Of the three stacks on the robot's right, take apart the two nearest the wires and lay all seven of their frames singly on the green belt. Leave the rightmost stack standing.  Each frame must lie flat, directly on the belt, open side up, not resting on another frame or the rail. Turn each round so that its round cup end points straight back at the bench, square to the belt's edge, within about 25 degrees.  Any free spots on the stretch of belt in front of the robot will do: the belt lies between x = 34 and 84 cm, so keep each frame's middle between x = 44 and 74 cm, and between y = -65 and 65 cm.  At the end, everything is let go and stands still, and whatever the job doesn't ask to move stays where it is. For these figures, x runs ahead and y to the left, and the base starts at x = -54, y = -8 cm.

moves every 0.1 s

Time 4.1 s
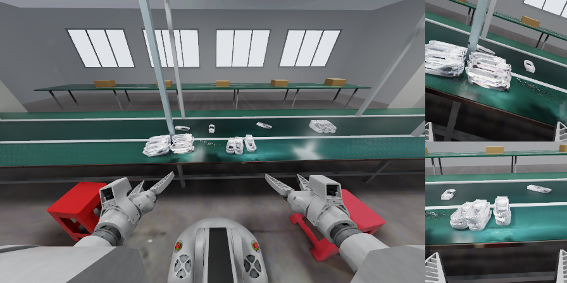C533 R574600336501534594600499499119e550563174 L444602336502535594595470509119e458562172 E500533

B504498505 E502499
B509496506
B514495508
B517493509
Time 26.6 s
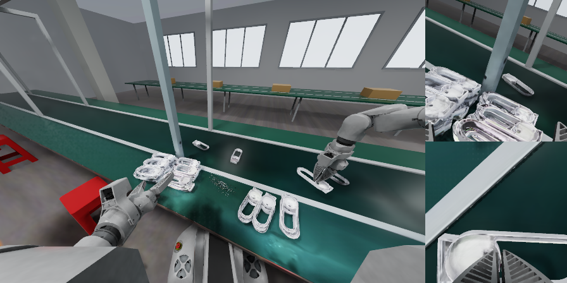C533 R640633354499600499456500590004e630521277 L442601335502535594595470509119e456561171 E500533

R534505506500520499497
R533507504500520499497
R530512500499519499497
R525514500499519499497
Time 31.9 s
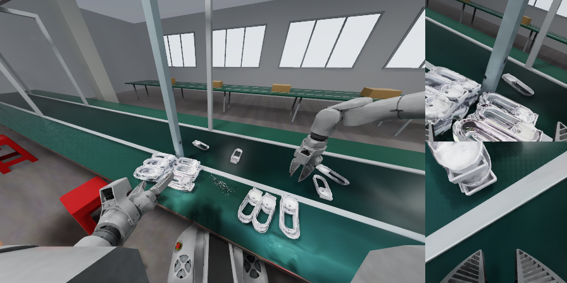C533 R609628355499600500439500579032e629514279 L442601335502535594595470509119e456561171 E500533

R469497494500484500500
R474498495500488500500
R474498494500488500500
R469498492500484500500
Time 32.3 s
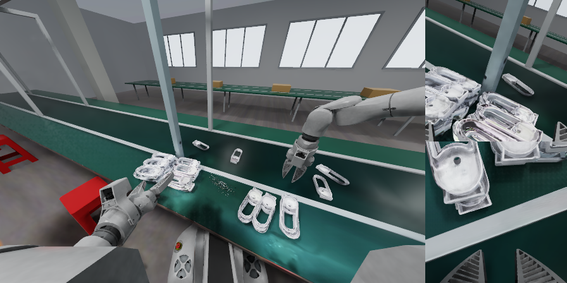C533 R598627352499600500424500565032e628512280 L442601335502535594595470509119e456561171 E500533

R474499493500487500500
R475499492500488500500
R470500490500485500500
R475500492500487500500
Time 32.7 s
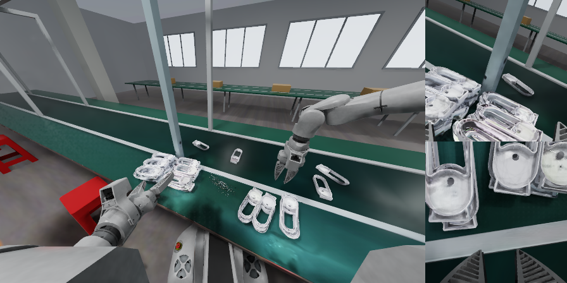C533 R587626350499600500414499551032e627510283 L442601335502535594595470509119e456561171 E500533

R476501490499487499500
R470502487499484499500
R476502488499487500500
R476502488499488500500
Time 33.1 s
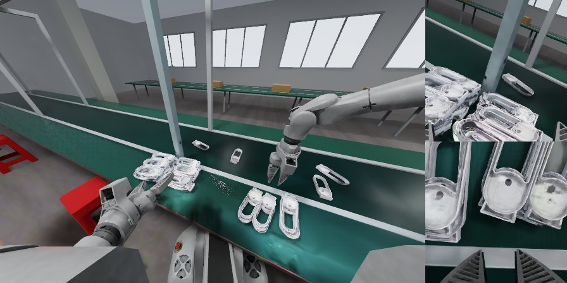C533 R576626346500600500405500532032e624508287 L442601335502535594595470509119e456561171 E500533

R471502487500485500500
R476503488500487500500
R477503488499486500500
R472502487499482499500
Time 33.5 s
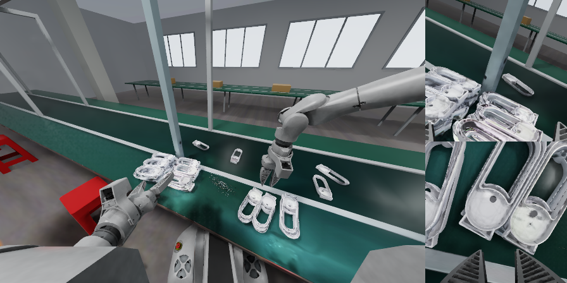C533 R567626343499600500401499515032e621506291 L442601335502535594595470509119e456561171 E500533

R472503486499480499500
R476503487499480500500e490504514
R480503488499480500500e491506512
R483504487499480500500
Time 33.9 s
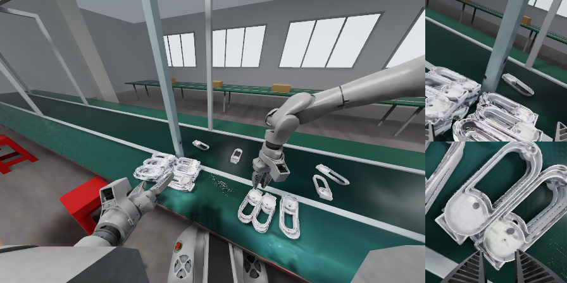C533 R555626339499600501402499483032e616506297 L442601335502535594595470509119e456561171 E500533

R486503490499480499500
R489503492499480499500
R491503493499480500500
R493502493499480500500
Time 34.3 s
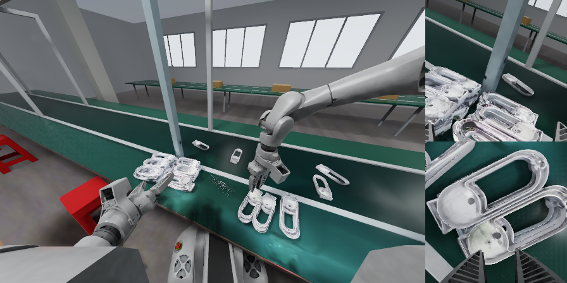C533 R550626337499600501411500455032e612506301 L442601335502535594595470509119e456561171 E500533

R494502494499481499500
R494502494499482499500
R496502495499488500500e497509505
R497502495499489500500e498510504
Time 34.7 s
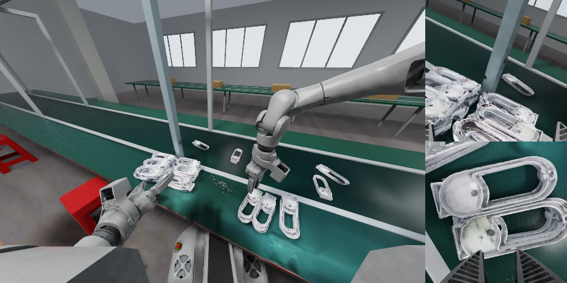C533 R547626336499600501423500436032e610508304 L442601335502535594595470509119e456561171 E500533

R497503495499487500500
R497503494499488499500
R497503494499488499500
R496502495499487500500
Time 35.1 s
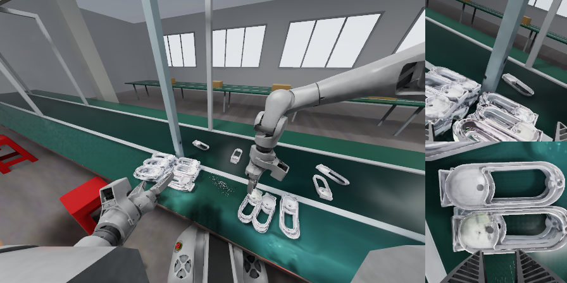C533 R546626336500600501437500423032e608509306 L442601335502535594595470509119e456561171 E500533

R498502495499492500500
R500502496
R500502498
hold
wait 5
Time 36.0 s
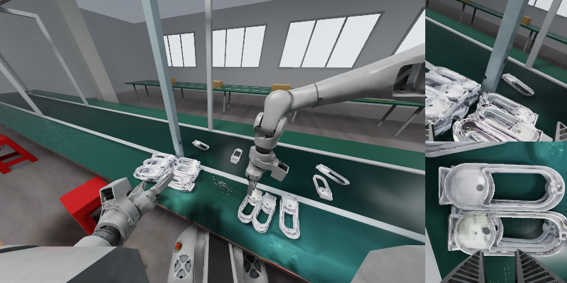C533 R545627334500600500440500420032e608510306 L442601335502535594595470509119e456561171 E500533

R506509498500503500500
R511517495500507500500
R511523494500505500500
R506524494
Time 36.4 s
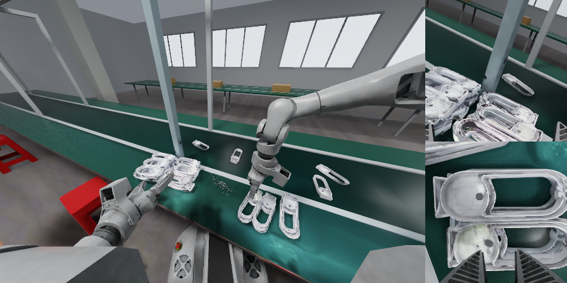C533 R549633333500600501436501423032e611514305 L442601335502535594595470509119e456561171 E500533

R505522496
R502519495
R500513497499501500488
R500509498499501500488
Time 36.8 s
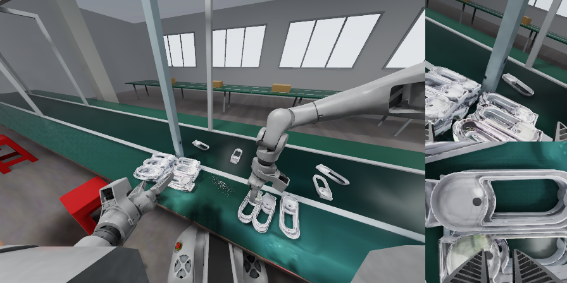C533 R550640333500600500436500423023e611518305 L442601335502535594595470509119e456561171 E500533

R501505499499501500482
R501503499499500500490
hold
hold
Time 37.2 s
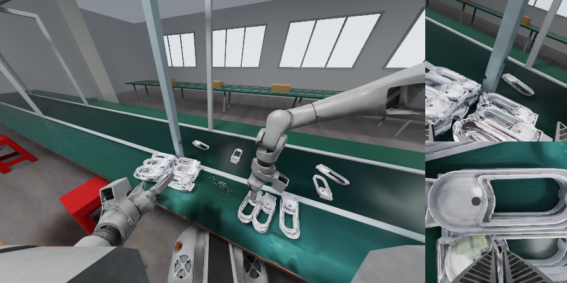C533 R549641333500600500436500423007e611518305 L442601335502535594595470509119e456561171 E500533

hold
hold
R501500499500500500493
R501500499500500500493
hold
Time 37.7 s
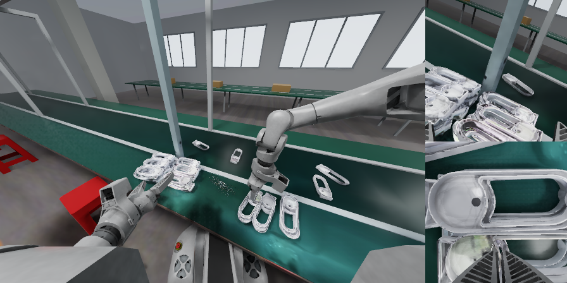C533 R550641332500600499436499423004e611518305 L442601335502535594595470509119e456561171 E500533

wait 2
R500494500
R500488500
R497478502
R494472504
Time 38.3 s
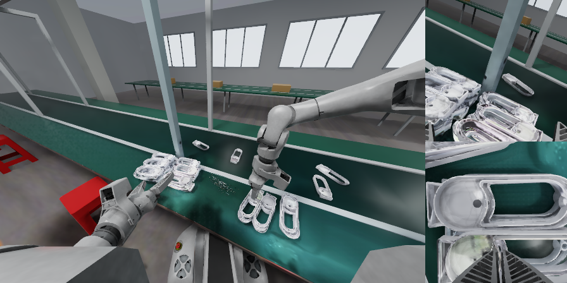C533 R550635332500600499436499423004e611515305 L442601335502535594595470509119e456561171 E500533

R493469507
R494469507
R496480505
R497491504
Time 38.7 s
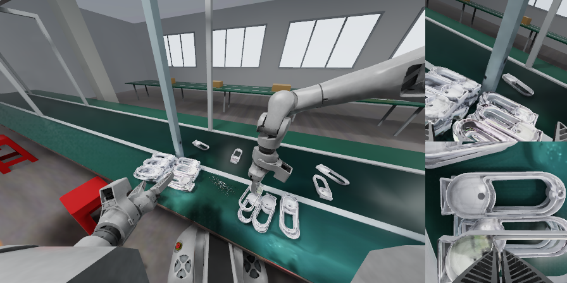C533 R548627334500600499436500423004e610510305 L442601335502535594595470509119e456561171 E500533

R497497501
R497498501
R498498501
R497497501
R498498500
hold
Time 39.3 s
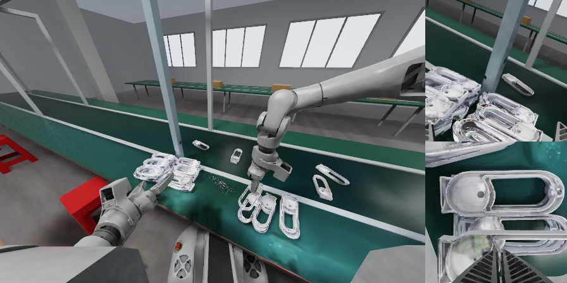C533 R548626334500600499436499423004e610510305 L442601335502535594595470509119e456561171 E500533

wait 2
R503500502500506500496
R507500504500512500496
R513500508501517500496
R516500511501520500496
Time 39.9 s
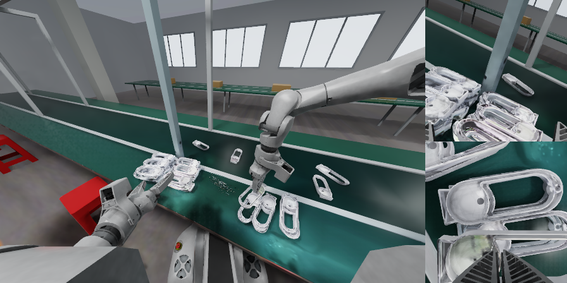C533 R551626335500600499423499436004e612509302 L442601335502535594595470509119e456561171 E500533

R522500514501521500496
R526500516501520500496
R528500517501520500496
R528500517501521500496
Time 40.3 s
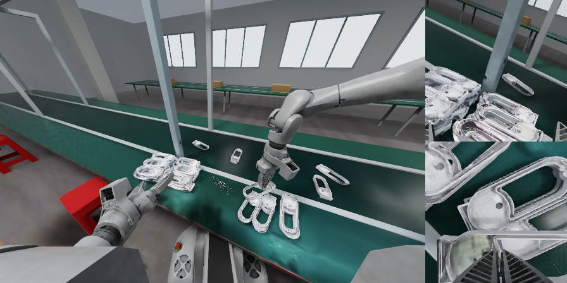C533 R560626340500600499410500457004e617509298 L442601335502535594595470509119e456561171 E500533

R528500516500521500496
R528500515500521500496
R530501515501521500496e512509486
R530501515501521500496e512511486
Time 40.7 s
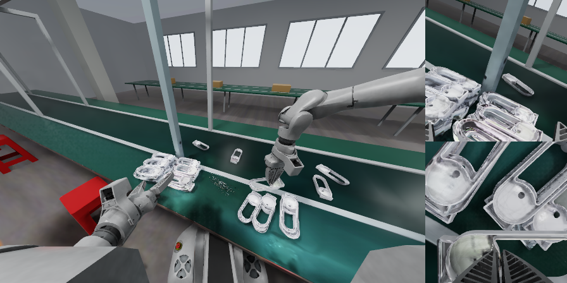C533 R573626346500600500401500488004e621511292 L442601335502535594595470509119e456561171 E500533

R529503513500521500496
R529504513500521500496
R530504512500520500496
R530502512500520500496
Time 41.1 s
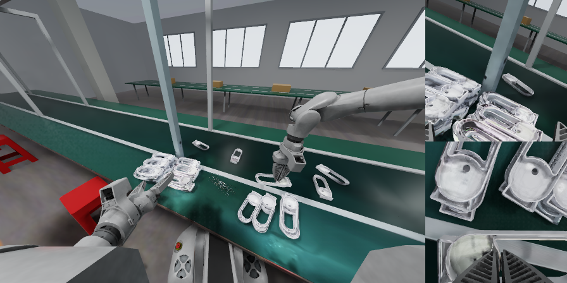C533 R584627351500600499401500517004e624514288 L442601335502535594595470509119e456561171 E500533

R531502512500521500496
R531503512501521500496
R531504511501521499496
R531504510500521499496
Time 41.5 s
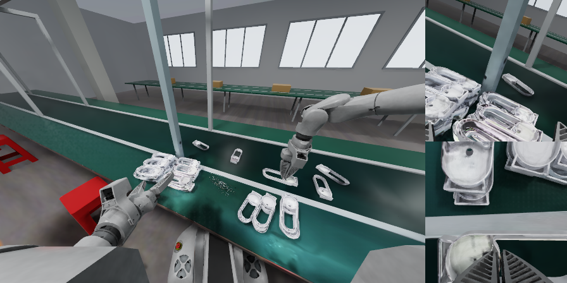C533 R596627356499600500411499545004e626515285 L442601335502535594595470509119e456561171 E500533

R532504510500521500496
R532506508500521500496
R533507506499521499496
R533507505499521499496
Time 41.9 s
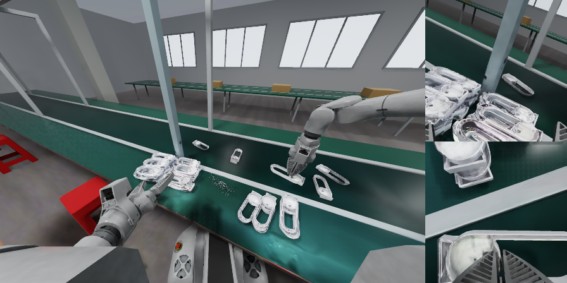C533 R608628360499600500427499569004e627517283 L442601335502535594595470509119e456561171 E500533

R533508504499521499496
R533509503499521500496
R533510501499520500496
R534510500500520499496
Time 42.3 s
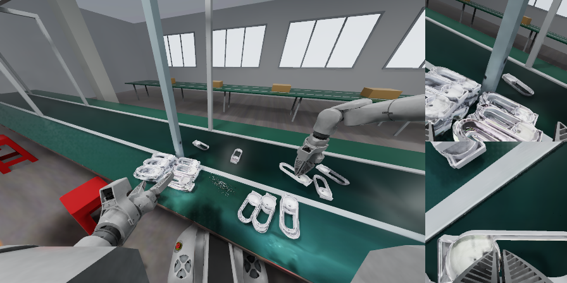C533 R620630362499600500450499586004e627520283 L442601335502535594595470509119e456561171 E500533

R533510500500521499496
R533510499499521500496
R533511499499521499496
R533510500499521499496
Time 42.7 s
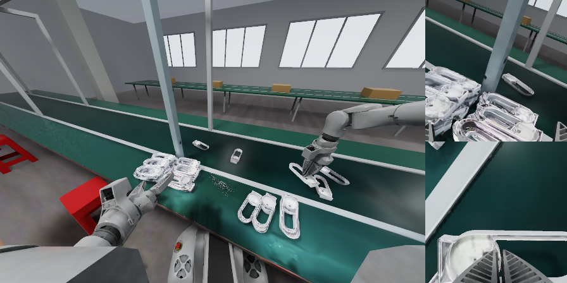C533 R631633363499600501474499596004e628522282 L442601335502535594595470509119e456561171 E500533

R528512500499520499496
R526516499499520499496
R519518499500520499496
R515520499500521499496
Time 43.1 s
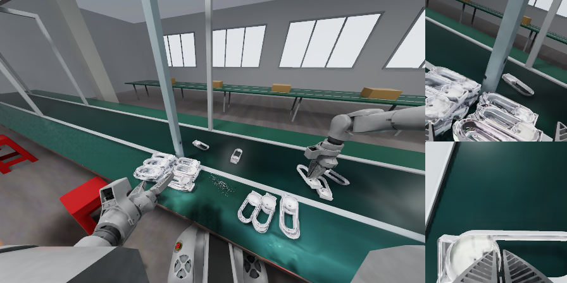C533 R640639363499600501506500600004e627525284 L442601335502535594595470509119e456561171 E500533

R508518498499521500496
R507517497499520499496
R505514498500517499496
R503512498500515499496
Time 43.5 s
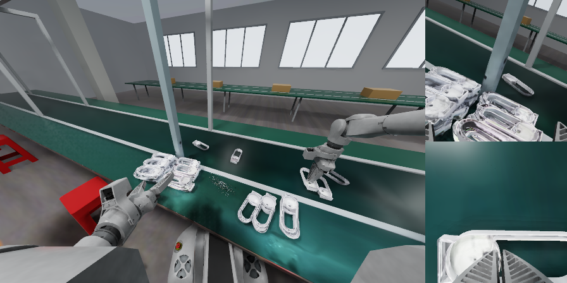C533 R642644363499600501532500595004e626528285 L442601335502535594595470509119e456561171 E500533

R502511498499509499496
R501511498
R502510499
R502509499
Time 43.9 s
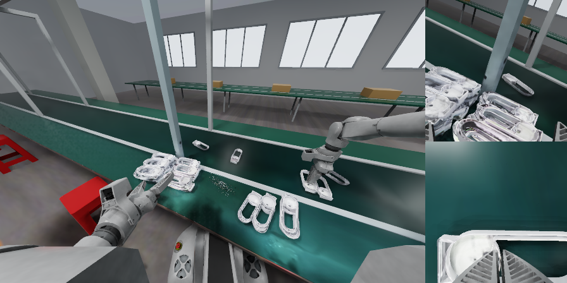C533 R642648363500600500537500593004e625529287 L442601335502535594595470509119e456561171 E500533

R501507499
R500507500
R500507500
R501507500
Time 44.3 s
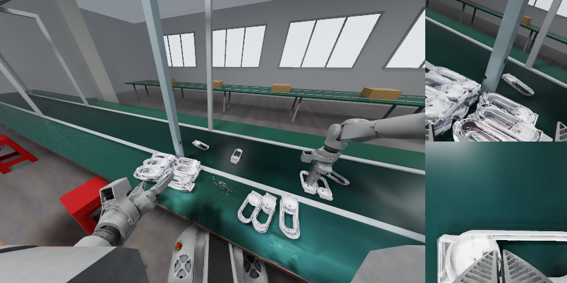C533 R642650363500600500537500593004e625530287 L442601335502535594595470509119e456561171 E500533

R501505500
R501503500500499500521
R500502500500499500521
R500502500500500500516
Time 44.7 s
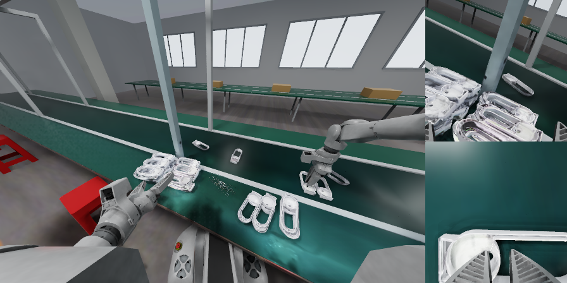C533 R642650363500600500537500593022e625531287 L442601335502535594595470509119e456561171 E500533

R501501499
hold
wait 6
R500493500500500500511
R500485500500500500511
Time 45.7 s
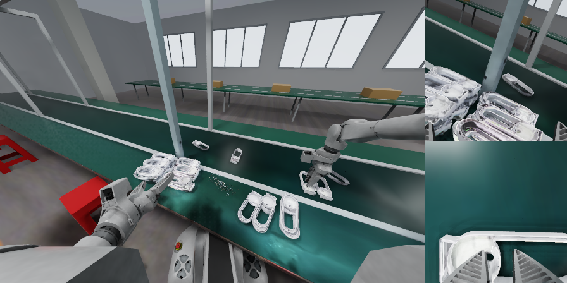C533 R642650363499600500537500593027e625531287 L442601335502535594595470509119e456561171 E500533

R500475499500494499507
R500469500500488499500
R491468501501483500500
R486471499501481500500
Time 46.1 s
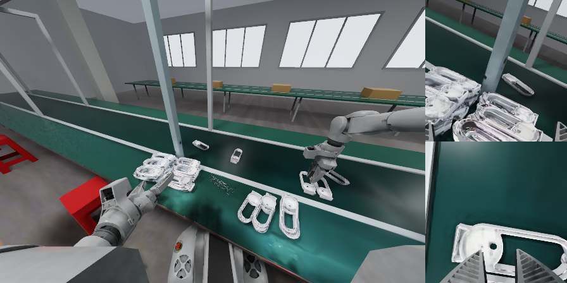C533 R640639362500600500520500598032e627525283 L442601335502535594595470509119e456561171 E500533

R478477497501480501500
R474483496501480501500
R471487494500480500500
R471489494500480500500
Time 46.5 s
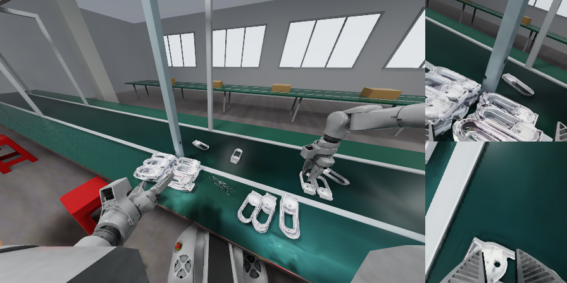C533 R631633360500600500495500600032e629522279 L442601335502535594595470509119e456561171 E500533

R471490494500479500500
R471491493500479500500e500485498
R471491492500479500500e500483499
R470486498502479500500
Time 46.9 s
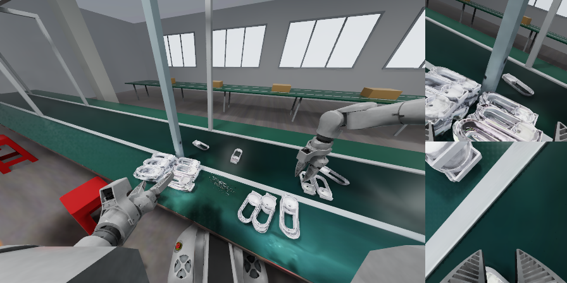C533 R618630356499600499463500593032e629517278 L442601335502535594595470509119e456561171 E500533

R471490496501479500500
R472493492500480500500
R473495489500479499500
R472495489501479499500
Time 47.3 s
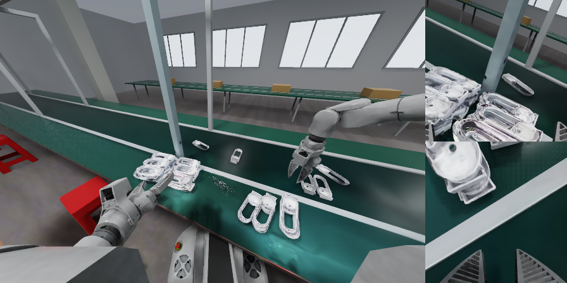C533 R606628353500600500438500578032e629515277 L442601335502535594595470509119e456561171 E500533

R472495488500479500500
R473496488500480500500
R474497487500479500500
R473498486500479500500
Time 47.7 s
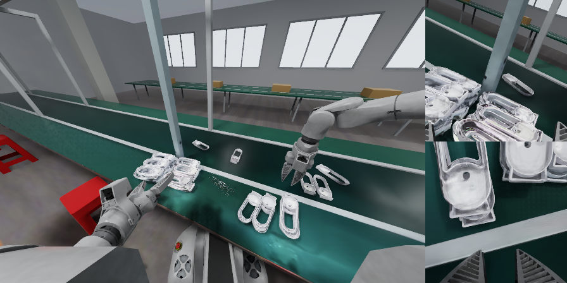C533 R594627347499600499418500557032e629513278 L442601335502535594595470509119e456561171 E500533

R474499485500479499500
R474499485501479499500
R474498486501479500500
R474498486501480500500
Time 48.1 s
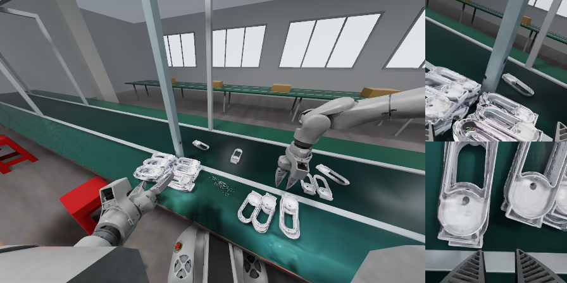C533 R584627341500600500405500532032e628511279 L442601335502535594595470509119e456561171 E500533

R475499485500479500500
R474499484500479500500
R477500485500479499500
R478501486500479499500
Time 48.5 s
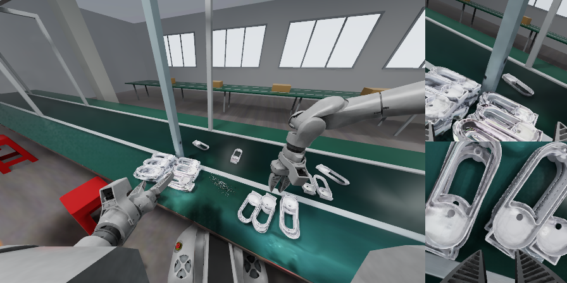C533 R573627335499600500400499503032e627509283 L442601335502535594595470509119e456561171 E500533

R482501487500479499500
R485501488500479500500e496502509
R488500491500479500500e496504508
R490502490499480499500
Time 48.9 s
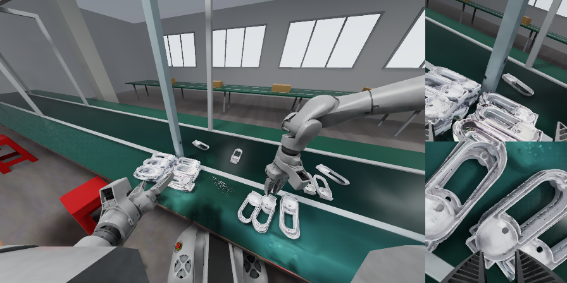C533 R567627331499600500403499474032e624509286 L442601335502535594595470509119e456561171 E500533

R492502492500480499500
R494501494500479499500
R494500494500479500500
R495501494500481500500
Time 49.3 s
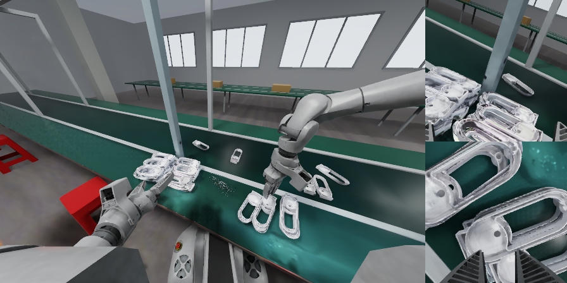C533 R563627329499600500415500448032e622509290 L442601335502535594595470509119e456561171 E500533

R497501495499488499500
R498500497499489499500
R498500499501486499500e497505505
R498501497500487499500
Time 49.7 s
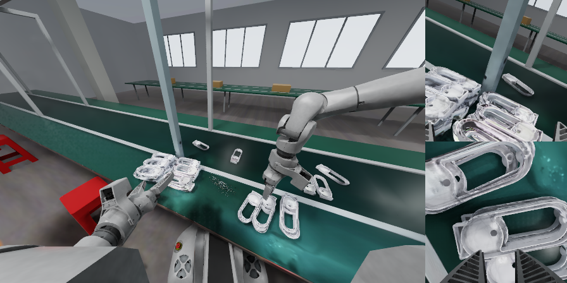C533 R562627328500600500425500433032e621510292 L442601335502535594595470509119e456561171 E500533

R497502495499487500500
R498501497500486500500
R499500497500492499500
Re498496501
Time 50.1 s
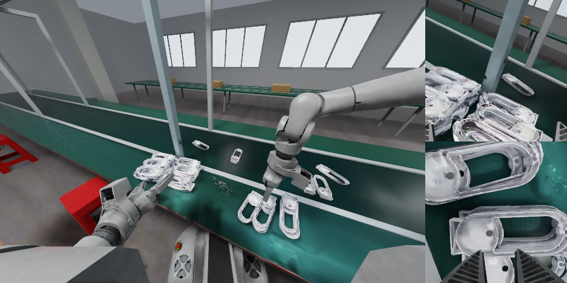C533 R561627327500600500435500424032e620511294 L442601335502535594595470509119e456561171 E500533

hold
hold
hold
hold
R504508497
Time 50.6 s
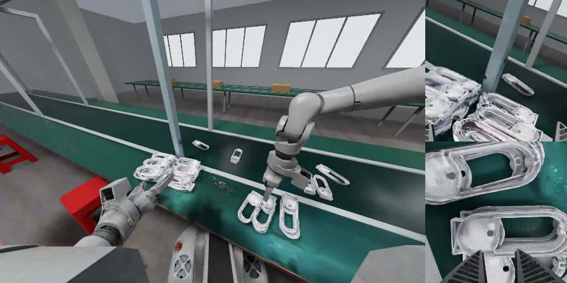C533 R561627327500600500435500424032e620511294 L442601335502535594595470509119e456561171 E500533

R508517494
R508522494
R506523495
R504521497
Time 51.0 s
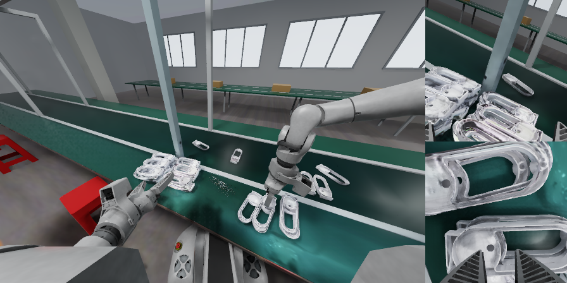C533 R564635325500600500435500424032e622515292 L442601335502535594595470509119e456561171 E500533

R502519498
R501514499500500500488
R501510500500500500488
R502505501500500500482e499497501
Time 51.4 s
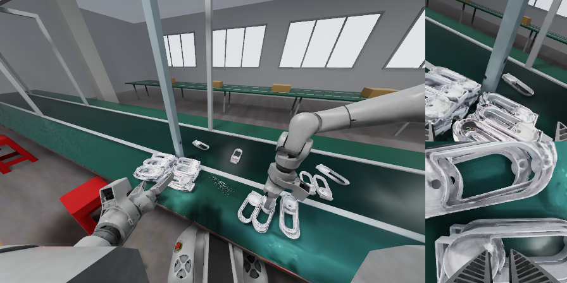C533 R564640324500600499435499424016e622517292 L442601335502535594595470509119e456561171 E500533

R502503501501500500489e499495500
R501499506
R501499505
R502500504
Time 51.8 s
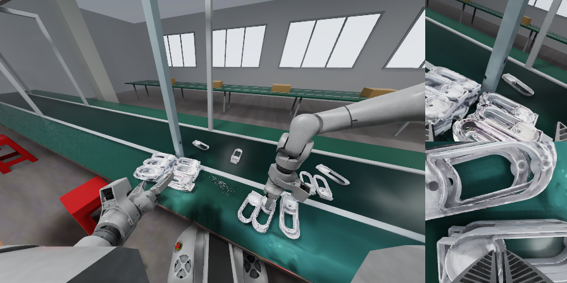C533 R564640324500600500435499424006e622516292 L442601335502535594595470509119e456561171 E500533

R501500503
R501500502500499500494
R501500501500499500494
hold
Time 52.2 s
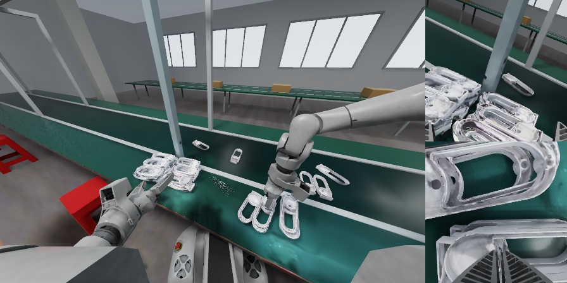C533 R564640324499600500436499424004e622516292 L442601335502535594595470509119e456561171 E500533

hold
hold
R501494501
R501488501
R497479502
